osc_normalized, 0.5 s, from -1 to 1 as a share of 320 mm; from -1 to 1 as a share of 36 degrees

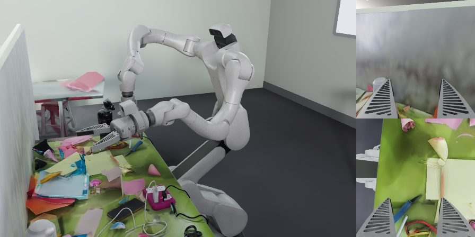R 319 -68 95, 0 0 -100, 100 7 0, 119. L 610 391 328, 98 19 -11, 20 -98 8, 119. Base. Camera 787 1546 821, -39 -85 -34, -91 42 0

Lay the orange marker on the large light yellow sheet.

[0.000, 0.000, 0.000, 0.000, 0.000, 0.000, -0.98, 0.000, 0.000, 0.000, 0.000, 0.000, 0.000, -0.98, 0.075, 0.012, 0.005]
